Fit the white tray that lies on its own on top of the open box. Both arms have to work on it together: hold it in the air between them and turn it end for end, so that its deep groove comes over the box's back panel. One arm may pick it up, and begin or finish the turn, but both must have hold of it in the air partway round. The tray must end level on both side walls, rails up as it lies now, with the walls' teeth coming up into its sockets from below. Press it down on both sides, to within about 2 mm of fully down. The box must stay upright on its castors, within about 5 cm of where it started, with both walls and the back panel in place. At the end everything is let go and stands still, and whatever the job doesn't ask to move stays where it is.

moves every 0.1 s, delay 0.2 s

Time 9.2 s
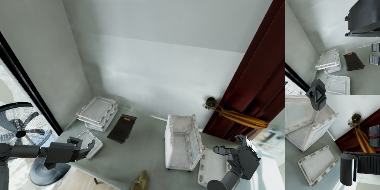C541 R612672338484571568402494483124e605635235 L402676349467544584594510532129e387631258 E500541

B517489508
B517489508
B517489508
B517489508
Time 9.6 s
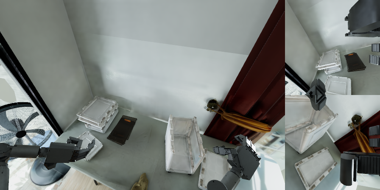C541 R612672338484571568402494483124e604635235 L402676349467544584594510532129e387631258 E500541

B512492506
B508495504
hold
hold
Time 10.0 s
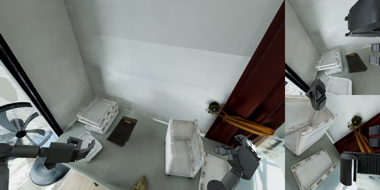C541 R612672338484571568402494483124e604635234 L402676349467544584594510532129e387631258 E500541

hold
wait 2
R503505499499501500492 L503499502500500499489
R506510499497502501492 L506498504499500499489
R506512498496502501500 L507497505499499499505
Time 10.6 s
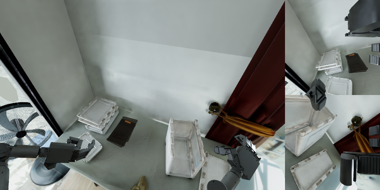C541 R612673338484572568402494483113e604635235 L403676349467544584594509532113e387631259 E500541

R505510499497501501500 L506498504
R505510499497501500492 L506498503499500499494
R506511499497502500492 L507497504499500498494
R506512498497502501500 L507497505
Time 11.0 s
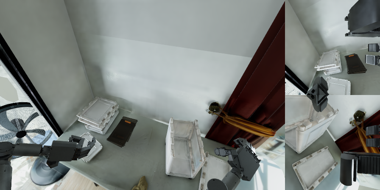C541 R614678337485575565401493486109e604635236 L405675351467546583594508532114e389631260 E500541

R505510498497502501500 L505498504
R505510499497502501493 L506498504499500499494
R506511499497502501493 L507498504499499498494
R507512499497502500500 L507497505
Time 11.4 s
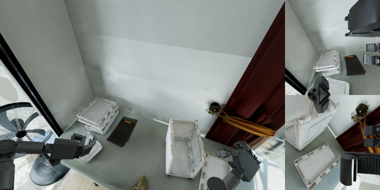C541 R617682336486577562401491489103e604635237 L408674352468547582594507532107e390630262 E500541

R505510499498501500500 L505498503499500499500
R505509499497502501493 L505498503499500498494
R506511498496502501493 L507498504499500498494
R506512499497502501500 L507497505
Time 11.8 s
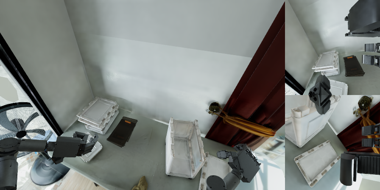C541 R619687336487580559401490492094e603635239 L410673354469549582594505533100e391630263 E500541

R505510499 L505497504
R505510499497502501493 L506498504499499499494
R506511498496502501493 L507498504499499498494
R506512499497502501500 L507497505
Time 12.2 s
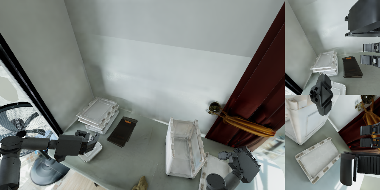C541 R622692335488582556401488495086e602635241 L413672356469550581594504533093e392629265 E500541

R505510499497501500500 L505498504499500499500
R505509499497501500493 L506498504499500499494
R506511499497502501493 L507497504499499499494
R506512498497502501500 L507497505499499498500
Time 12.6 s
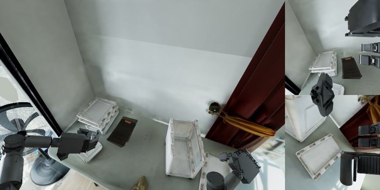C541 R624696335488585552401488498077e602635243 L416671357470552580594502534087e394629267 E500541

R504509499497502501500 L505498504
R505510499497502501492 L505498504500500499494
R506512499497502501492 L507498504499500499494
R507512499497502500500 L507497505
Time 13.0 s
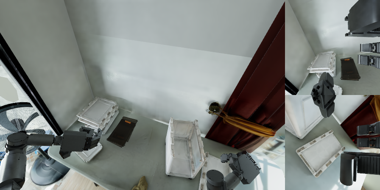C541 R626701334489587549401486502067e601634245 L418670359470553579594501534080e395628268 E500541

R505509499497501500500 L505498504500500499500
R505509499497501501493 L506498503499499498494
R506511499497502501493 L507497504499499498494
R506512498497503501500 L507497505
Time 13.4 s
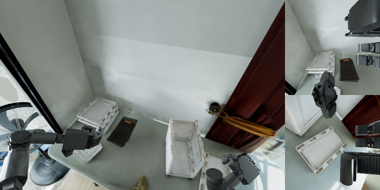C541 R629705333489589545401485504059e600634249 L421670360471555578594500535073e396627270 E500541

R504510499497502501500 L505498504
R505510499497501500493 L505498504499500499494
R506511499497502500493 L507498504499500498494
R506511499497502501500 L507497505499499498500
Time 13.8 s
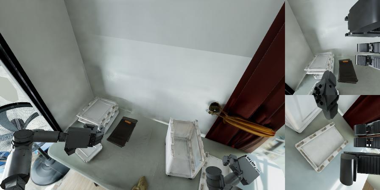C541 R631710333490590541401485508051e599633254 L423669362472556578594498535066e398627271 E500541

R505509500498501501500 L506498504
R505510499497502501500 L506498504
R506511499496502501500 L506498504499500498500
R506511500497502501500 L507497504
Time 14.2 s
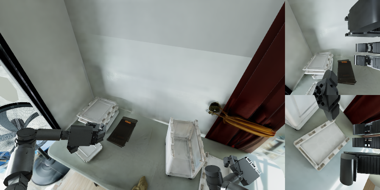C541 R634715332490592538402484511045e598631260 L426668364472557577593497536059e399626273 E500541

R505509499497501500500e494494521 L506497504
R505511499497501500500e495498517 L506499504500500499500
R507511499497502500500e494502511 L506499504499499498500
R504513500497502501500 L507499505
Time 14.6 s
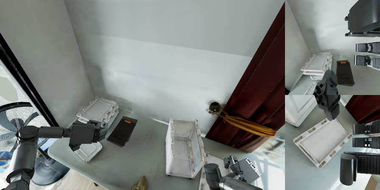C541 R637718331490594534402484515046e596628267 L429665366473559576593495537059e401625275 E500541

R504512499497502501500 L506499504
R505511499498502501500 L506499504499500499500
R506513498497502501500 L506499504
R507514499496502501500 L507498505500500498500
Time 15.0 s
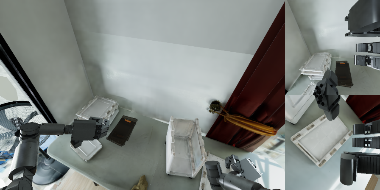C541 R638718331489595531403483518046e596626270 L431661367473561575592494538059e402624276 E500541

R506511500 L506499504
R505510499498502500500 L506499504499500499500
R506512498497502500500 L506499504499499499500
R507514499497502501500 L507499504499499498500
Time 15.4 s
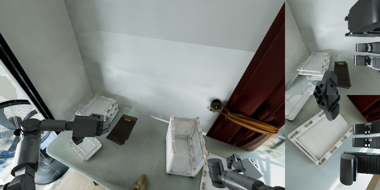C541 R641719330489596526404483521046e597625271 L434656369474562574592493538059e404622278 E500541

R506511499497502501500 L506499503
R505511499497502501500 L506499504
R506512499497502501500 L506499505500500499500
R507514499497502501500 L507499505
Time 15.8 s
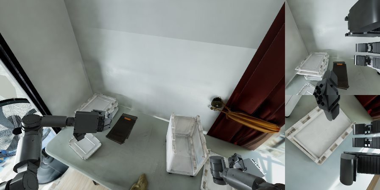C541 R643719330489597522405483525046e598624273 L437651371475563573592491539059e406621280 E500541

R505511499 L506499504499500499500
R505511499497501500500 L506499504499500498500
R506512498496502500500 L506498504
R506514499497503501500 L507499504500499499500
